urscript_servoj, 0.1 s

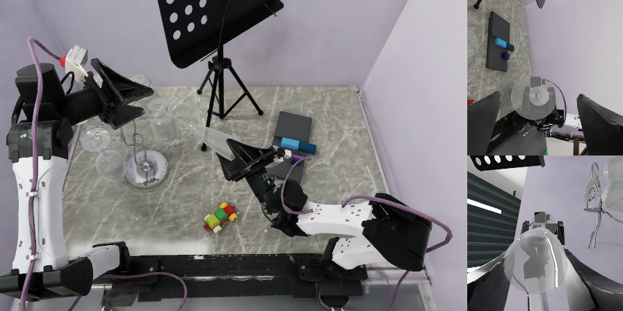R joints 59 77 25 74 26 98, 223 -1 344, 79 48 38, 15 45 -88, 53. L joints 5 68 91 -45 50 -50, 274 191 453, 67 -70 -24, -14 -43 89, 89. Camera -180 5 966, 52 -3 -85, -2 -100 2
servoj([1.0347, 1.3369, 0.4439, 1.2869, 0.4582, 1.7076]) # right
rq_move(105) # right
servoj([0.0874, 1.1842, 1.5838, -0.7857, 0.8723, -0.8713]) # left
rq_move(3) # left

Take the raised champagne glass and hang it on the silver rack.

rq_move(158) # right
servoj([0.0355, 1.1404, 1.5069, -0.7113, 0.8073, -0.9171]) # left
rq_move(0) # left
